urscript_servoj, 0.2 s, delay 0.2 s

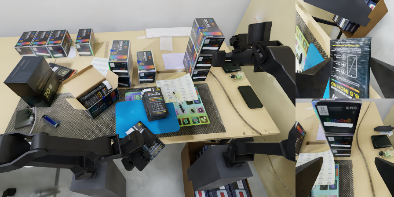R joints 0 71 73 -44 0 1, 353 -306 269, 75 1 -66, 0 -100 -2, 86. L joints -78 62 13 1 -4 70, 66 54 19, 20 -64 -74, -47 60 -65, 59. Camera -155 73 719, 58 -4 -81, -7 -100 0
servoj([0.0072, 1.2306, 1.2723, -0.7633, -0.0058, 0.0157]) # right
rq_move(0) # right
servoj([-1.3664, 1.0827, 0.2339, 0.0106, -0.0760, 1.2195]) # left
rq_move(79) # left

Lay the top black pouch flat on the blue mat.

servoj([-1.3782, 1.1419, 0.2621, 0.0378, -0.1110, 1.1812]) # left
rq_move(75) # left
